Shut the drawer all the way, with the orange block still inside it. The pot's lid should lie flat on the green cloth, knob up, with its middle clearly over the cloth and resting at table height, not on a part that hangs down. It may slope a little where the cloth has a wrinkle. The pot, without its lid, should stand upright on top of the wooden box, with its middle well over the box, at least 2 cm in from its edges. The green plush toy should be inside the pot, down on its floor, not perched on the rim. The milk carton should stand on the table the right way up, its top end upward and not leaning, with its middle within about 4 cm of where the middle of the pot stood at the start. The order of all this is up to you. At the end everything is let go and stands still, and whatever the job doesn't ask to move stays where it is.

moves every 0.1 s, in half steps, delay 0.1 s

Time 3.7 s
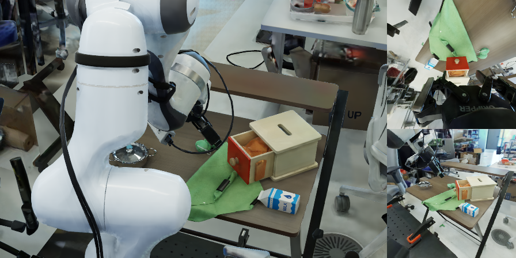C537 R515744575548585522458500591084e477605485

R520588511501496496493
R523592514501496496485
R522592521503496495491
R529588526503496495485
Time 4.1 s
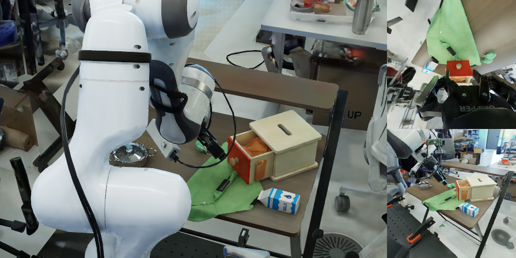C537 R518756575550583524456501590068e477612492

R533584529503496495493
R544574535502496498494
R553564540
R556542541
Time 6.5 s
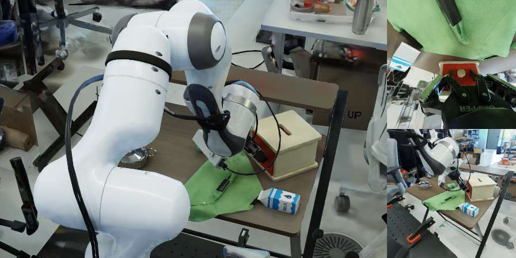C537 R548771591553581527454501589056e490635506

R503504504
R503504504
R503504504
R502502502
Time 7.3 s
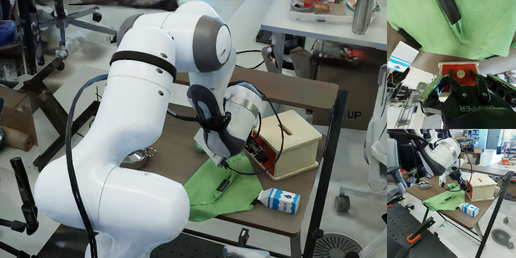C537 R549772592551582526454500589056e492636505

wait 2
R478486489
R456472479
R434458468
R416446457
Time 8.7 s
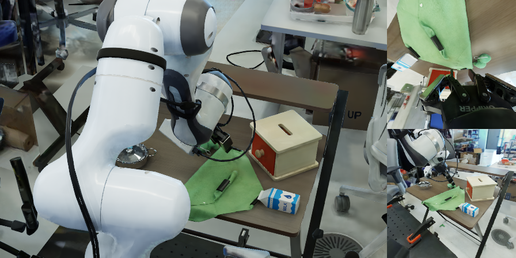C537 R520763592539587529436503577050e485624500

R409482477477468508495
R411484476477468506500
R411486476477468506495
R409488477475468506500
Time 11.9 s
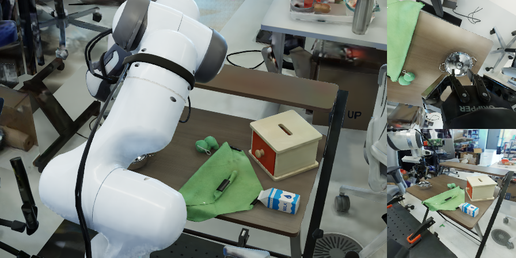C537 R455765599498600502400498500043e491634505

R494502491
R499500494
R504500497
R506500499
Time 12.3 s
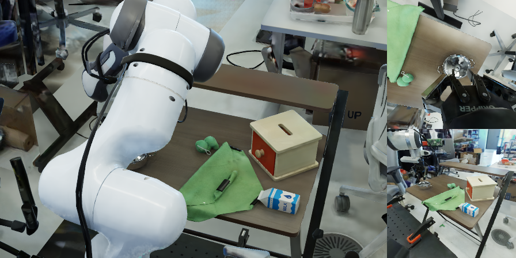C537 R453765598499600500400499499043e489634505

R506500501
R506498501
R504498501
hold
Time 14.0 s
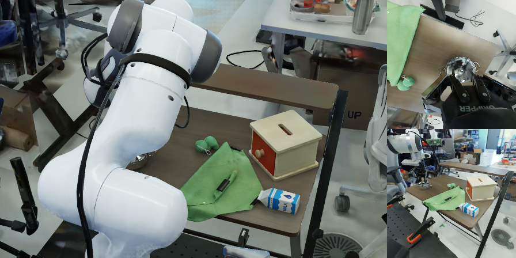C537 R456771596502600498400502500043e488636507

R491532518
R493524517
R493518517
R492516515
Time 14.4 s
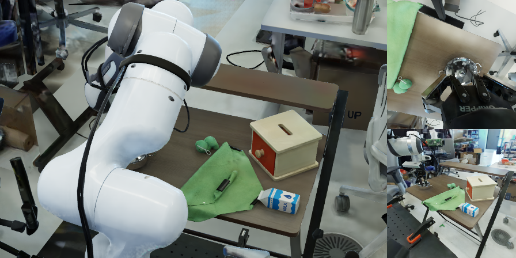C537 R456773597501600498400501500043e488639508

R492518515503500504460
R492518513503500504460
R492516512503500504460
R493512509503500504471
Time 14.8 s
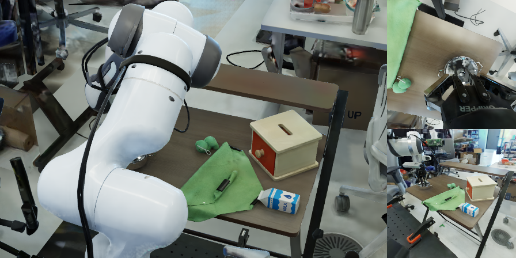C537 R455774598501600499400501500025e488640508

R497514505500500502481
R496512501500500502484
R496512501500500502484
R496512499500500502484
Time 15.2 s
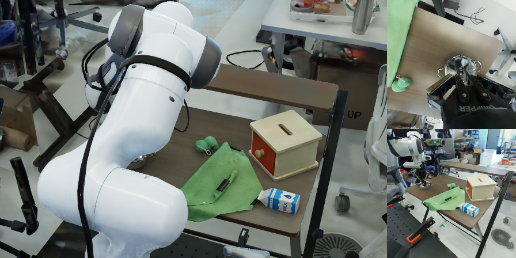C537 R455774599501600500400501500017e488640508

R496512499
R496512499
R496512499
R495512497
R495498497
R495482497
R495454497
R495426497
R497428496
R504438489
R507458479494500499490
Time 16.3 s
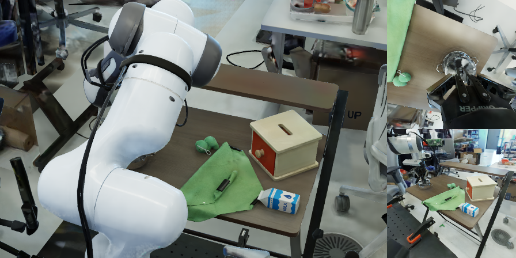C537 R454769602500600503400500500017e488638508

R505472471492500501490
R503478469492500501490
R503478469492500501490
R504478473492500501490
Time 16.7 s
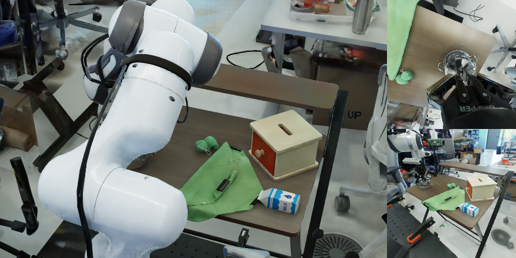C537 R454767602500600502400500501017e489637507

R505480479
R502486488
R501494494
hold
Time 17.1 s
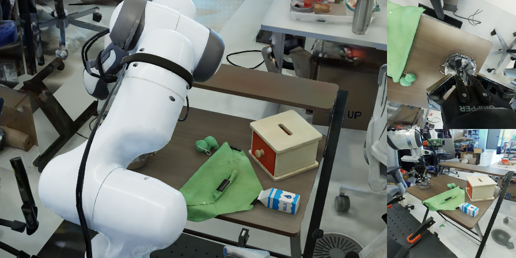C537 R455764599500600499400500501017e489634505

R498506502
R501506504
R501504506
R501504506
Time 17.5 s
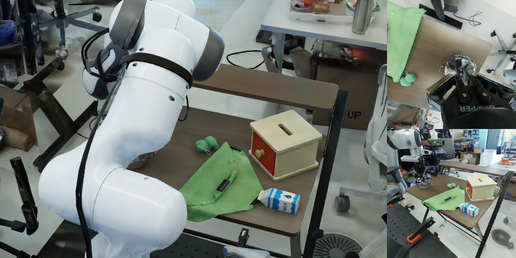C537 R455764598500600499400500500017e489634505

R499504506
R499504506
R499504506
R499504506
R499504506
R499504506
R499504506
R499504506
R499504506
R499502504
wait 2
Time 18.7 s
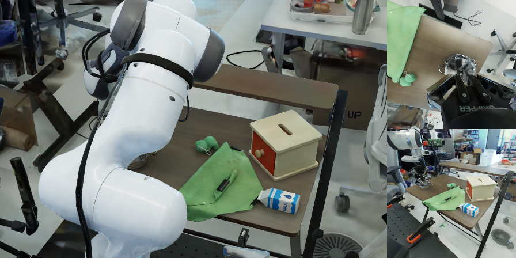C537 R455765598499600499400499501017e490634505

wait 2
R522500488502508500490
R547500476502514500490
R569502462502522500490
R585500449502528500490
R589496440502532498490
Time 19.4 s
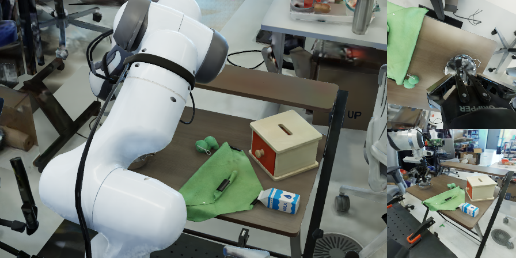C537 R460766598499600499400499505017e492634505

R586490435502532498490
R582484434502532498490
R580482432502532498490
R580484430502532498490
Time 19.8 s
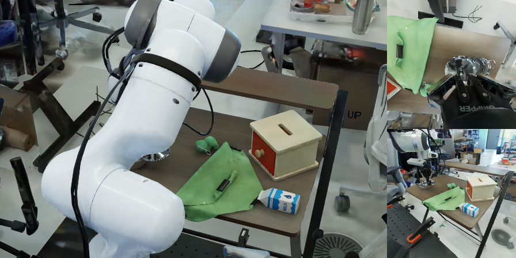C537 R474767592499600499402499519017e497631501

R582484430502532498490
R580486430502532498490
R580486430502532498490
R578488430502534498490
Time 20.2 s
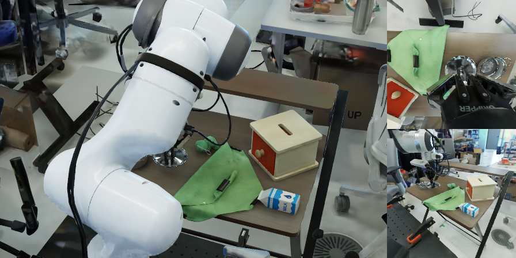C537 R486768586499600499405499532017e501628497

R576488431502538498490
R570498434500536500490
R562504437500532500490
R540502451502524500490
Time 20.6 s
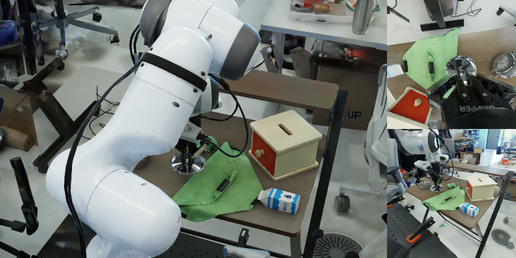C537 R498769579499600499411500546017e505625493

R526512459502516500490
R513520467502510498490
R508524472502508498490
R506526477502506498490
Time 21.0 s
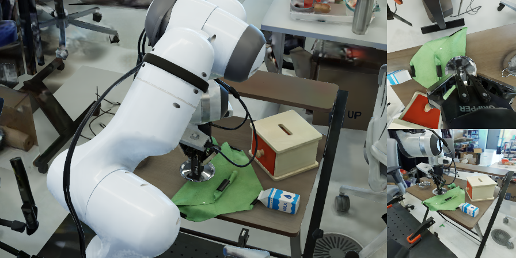C537 R504771575499600499414500551017e507625492

R503524481
R500522486
R496522488
R496522490
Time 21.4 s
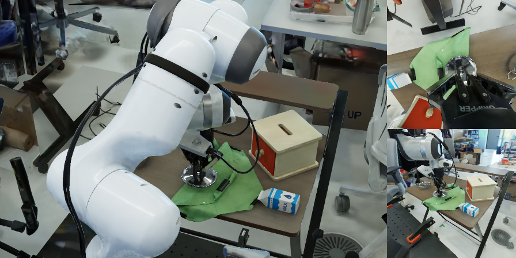C537 R505775574499600499415500552017e507627493

R497520492
R497520494
R499518496
R500514498
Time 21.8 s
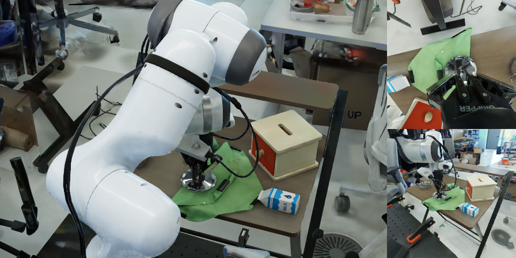C537 R504777573499600499415500552017e507628493

R500510500
R500506500
R502504500
R500504500502504498524
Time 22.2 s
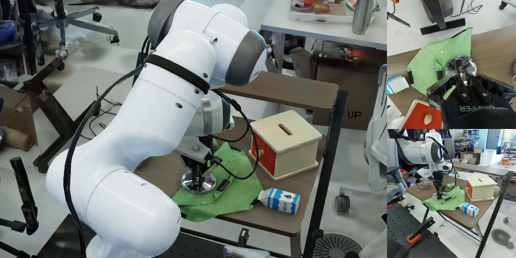C537 R504778573499600499415500552017e507629494

R500502498502502500524
R500502498500502500524
R499500496500500500514
R499500496500500500505
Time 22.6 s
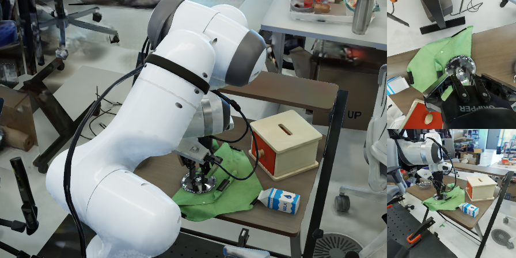C537 R505779573500600500416500554038e507629494

hold
hold
R499500496
R499500496
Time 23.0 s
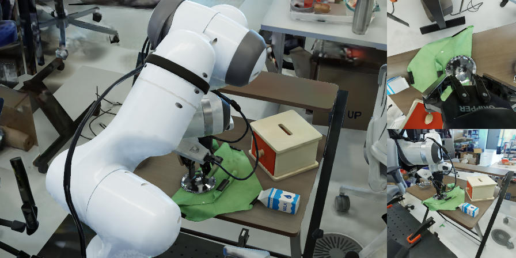C537 R505779573500600500416500554040e507629494

R497500496
R497500496
hold
hold
hold
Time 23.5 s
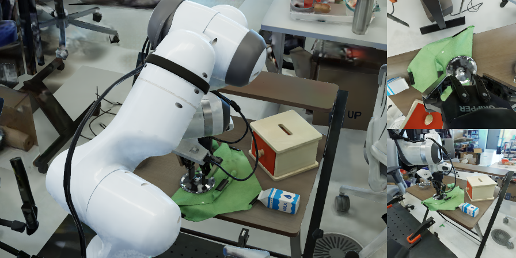C537 R504779573500600500416500554040e507629494

hold
hold
hold
hold
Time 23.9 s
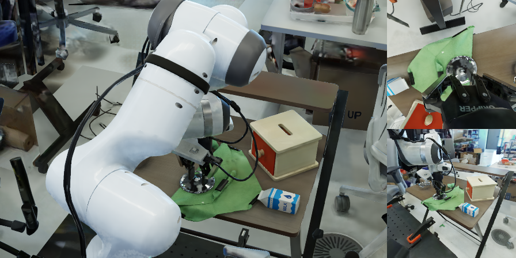C537 R504779573500600500416500554040e507629494

hold
hold
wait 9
R502468500500504500500
R502440502
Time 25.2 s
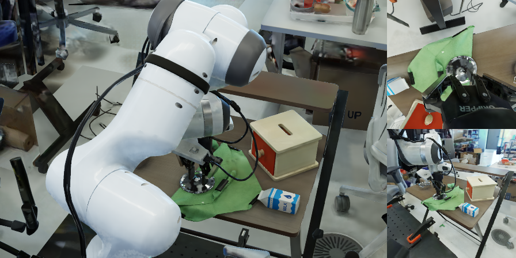C537 R504779573500600500416500554040e507628494

R503428520500512500500
R502424534496518503500
R502448550494522503510
R506472570493524505510
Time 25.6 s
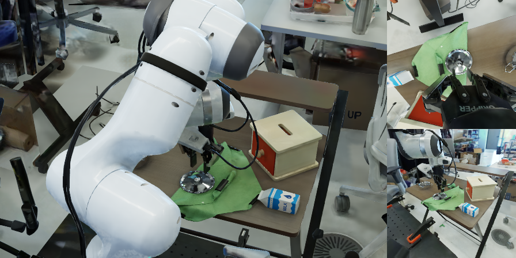C537 R506770577502600503418500557041e506625492

R508494584495526505513
R508510596495526505505
R505520603493526507510
R505528605493526507505
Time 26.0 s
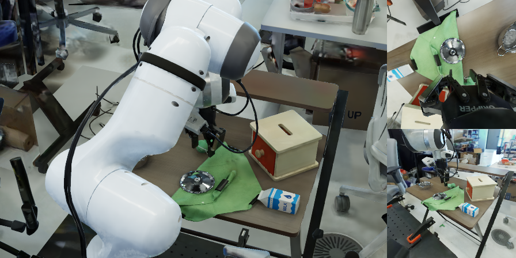C537 R508764588503600503425500566056e504626494

R507530602493524507510
R507530592495522505505
R509530578495520505506
R507528554493514505500
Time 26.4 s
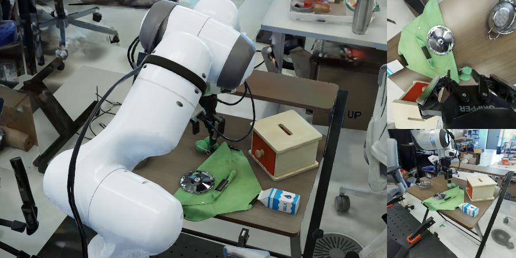C537 R509765602502600503432500574066e503635500

R505526544493514505506
R504524538493512507506
R504522534493512507505
R503522530495510505500
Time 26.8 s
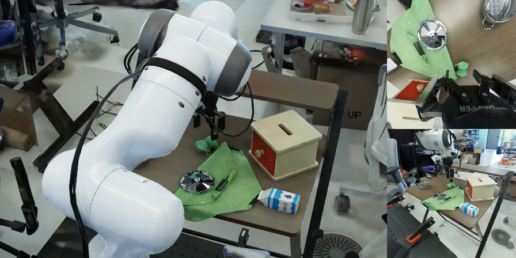C537 R510765608502600502436499577073e502640503

R502524526495510505500
R502524522493510505500
R501524520493508505500
R501522520493508505500
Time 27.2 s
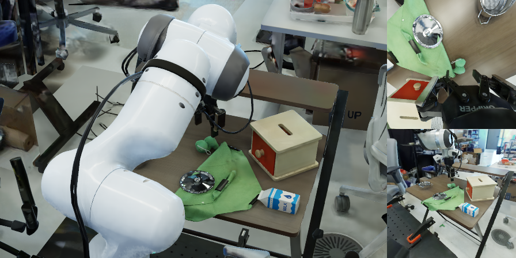C537 R510765612502600503438499579072e501644505

R500522514493508505500
R499522508493506507500
R500522502493506507500
R500522500493504507500
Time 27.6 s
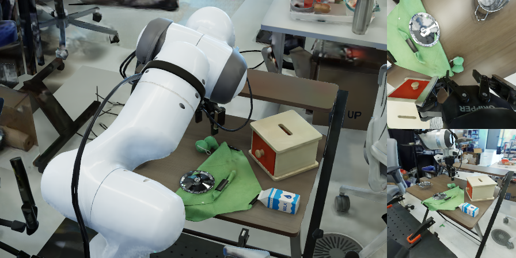C537 R510765614502600503440499580072e500646506

R500520498493504505500
R497520496493504505500
R498516500497502505500
R501510504
